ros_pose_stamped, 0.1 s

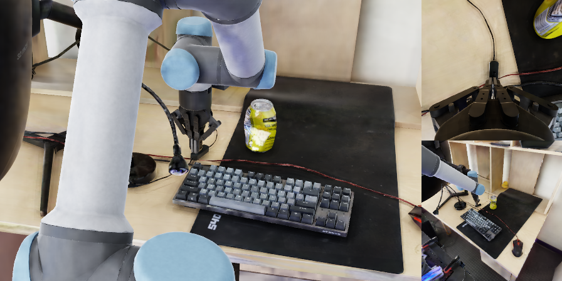R 650 114 39, 1 0 -100, -36 -93 0, 1. Camera -483 -107 712, 86 14 -50, 16 -99 0
pose: {position: {x: 0.6505, y: 0.1136, z: 0.0386}, orientation: {x: -0.983, y: 0.184, z: -0.003, w: 0.001}}
gripper: {position: 0.0013}

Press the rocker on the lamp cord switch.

pose: {position: {x: 0.6497, y: 0.1124, z: 0.0325}, orientation: {x: -0.983, y: 0.185, z: 0.000, w: 0.000}}
gripper: {position: 0.0000}
